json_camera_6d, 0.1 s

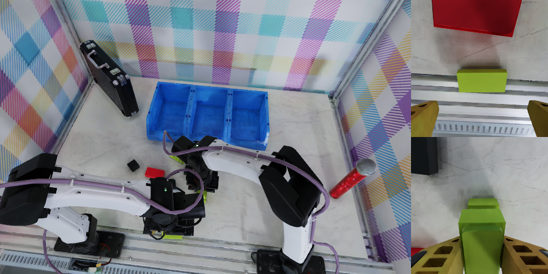R -12 173 834, -3 56 83, 99 11 -4, 31. L -104 275 742, -2 57 82, 100 3 0, 88. Camera 833, 2 -57 -82
{"right": {"position": [-0.012, 0.173, 0.834], "rotation": [0.109, -0.825, 0.555, 0.994, 0.107, -0.036], "gripper": 0.031}, "left": {"position": [-0.104, 0.275, 0.742], "rotation": [0.026, -0.821, 0.571, 0.999, 0.034, 0.002], "gripper": 0.088}}

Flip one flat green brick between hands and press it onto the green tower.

{"right": {"position": [-0.011, 0.178, 0.836], "rotation": [0.108, -0.822, 0.559, 0.994, 0.100, -0.045], "gripper": 0.024}, "left": {"position": [-0.105, 0.284, 0.754], "rotation": [0.018, -0.824, 0.566, 1.000, 0.022, 0.000], "gripper": 0.088}}
